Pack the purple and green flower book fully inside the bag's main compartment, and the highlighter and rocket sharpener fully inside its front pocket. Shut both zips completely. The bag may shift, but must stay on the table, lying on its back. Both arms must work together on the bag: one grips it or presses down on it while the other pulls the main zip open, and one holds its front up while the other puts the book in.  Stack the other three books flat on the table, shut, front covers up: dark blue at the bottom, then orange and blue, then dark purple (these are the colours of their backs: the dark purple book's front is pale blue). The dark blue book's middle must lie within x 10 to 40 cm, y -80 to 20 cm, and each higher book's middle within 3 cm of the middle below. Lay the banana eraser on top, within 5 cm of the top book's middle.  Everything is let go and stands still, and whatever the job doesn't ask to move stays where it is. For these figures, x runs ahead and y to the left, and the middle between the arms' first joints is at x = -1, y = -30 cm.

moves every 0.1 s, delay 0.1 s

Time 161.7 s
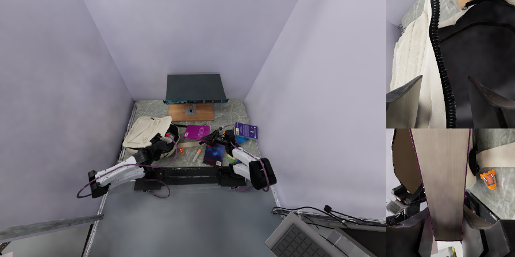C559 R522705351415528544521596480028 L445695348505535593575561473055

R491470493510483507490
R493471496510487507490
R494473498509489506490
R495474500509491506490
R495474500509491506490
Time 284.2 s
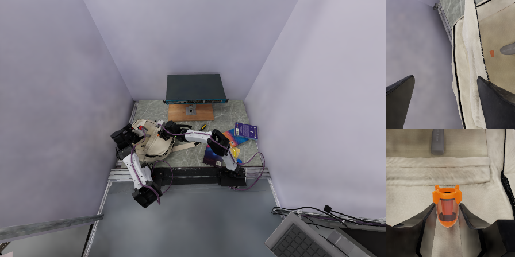C559 R439712361416545528532500595027 L397689359498538592559575471080

R491491500502497506490
R492492500502498505490
R495495501502499504490
R497497501
R498498500
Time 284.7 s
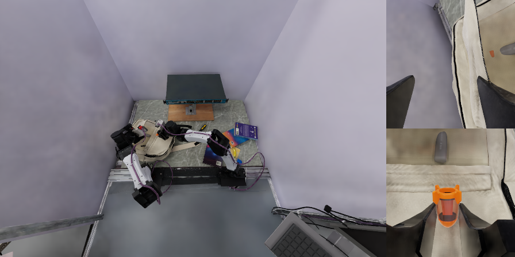C559 R437710361413541527530500595027 L397689359498538592559575471080

hold
R501503499
R502504499
R502504499
R502504499
R502504500
R502504500
R502503500
R502503499
R502503499
R502503500
R502503500
R501503499
R501503499
R502503499
R490508508500504500490
R478513516500507501490
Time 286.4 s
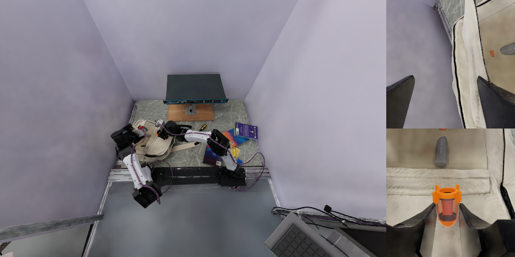C559 R437710362412540527530500596027 L397689359498538592559575471080

R477510517500507501490
R470505521501509503490
R467497521501510505490
R468486518502508507490
R468490514501507506490
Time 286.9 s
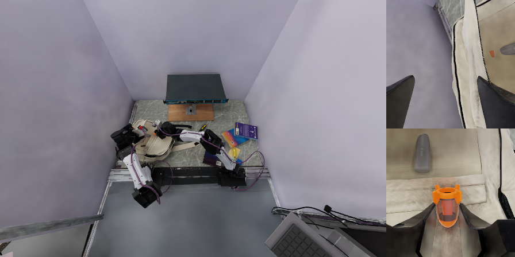C559 R429719369416541535537498593027 L397689359498538592559575471080

R469497512500505504490
R463497513500504504490
R462503513499503503490
R465511510497502500490
R466517508496501499490
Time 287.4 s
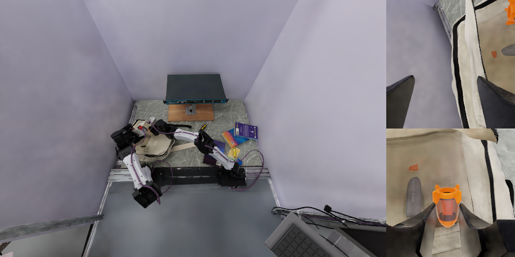C559 R416717377415534540542497591027 L397689359498538592559575470080

R479517501496501497490
R491512496496501497490
R500507492496501496490
R500499492497501498490
R499499493497501498517
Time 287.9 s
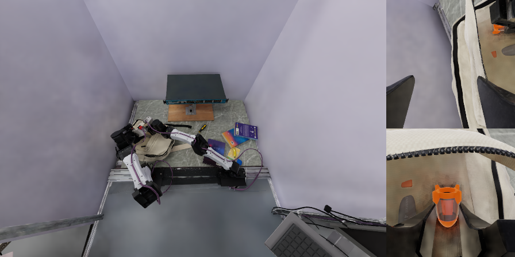C559 R410722380415535540542498591027 L397689359498538592559575470080

R499498493497501499517
R499498493497501499516
R499500496
hold
hold
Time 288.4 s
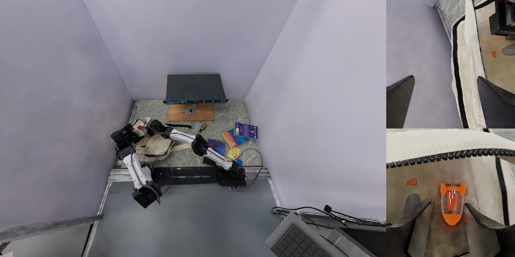C559 R410722378416537540543499590042 L397689359498538592559575470080

hold
hold
hold
R509496495
R520492490
R529488484500499500467
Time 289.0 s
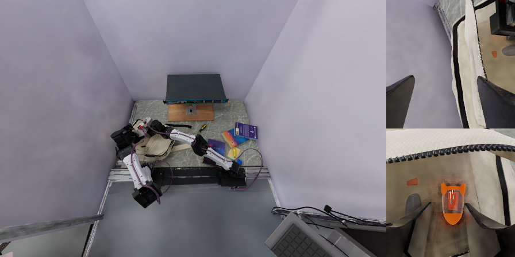C559 R411724378417538540543500590042 L397689358498538592559575470080

R532472483501498502467
R526476480501496502477
R520485476501493501500
R513495474501491500500
R508501471501489499500
